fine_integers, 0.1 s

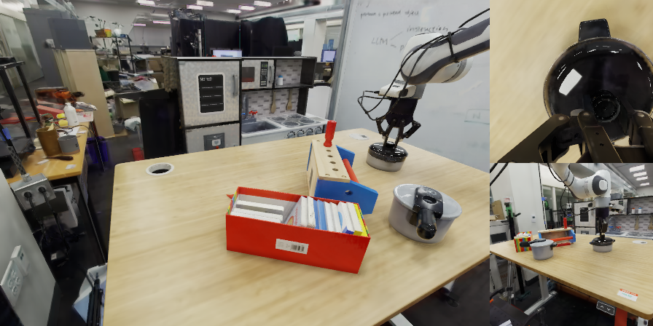R 663 -219 86, 0 0 -100, -83 -56 0, 30. Camera 249 639 392, 77 -46 -45, -51 -86 2
66259,-21939,8628,27721,-14721,8,2994

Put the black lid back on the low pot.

66259,-21939,8628,27721,-14721,8,5830
